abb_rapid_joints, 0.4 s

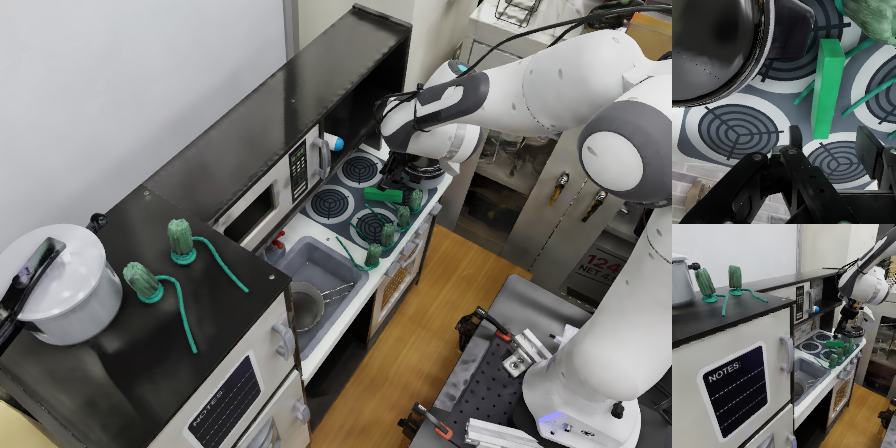R joints -16 10 -8 -134 38 153 -78, 530 -213 70, 34 12 -93, -35 94 -1, 44. Camera 215 506 964, 31 -50 -81, -85 -53 0
MoveAbsJ [-16.1,9.7,-8.1,-134.0,37.5,153.4,-78.1], vmax, fine, tool0;
g_MoveTo 44.1;

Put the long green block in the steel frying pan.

MoveAbsJ [-16.0,9.6,-8.1,-134.3,37.7,153.5,-78.3], vmax, fine, tool0;
g_MoveTo 44.4;
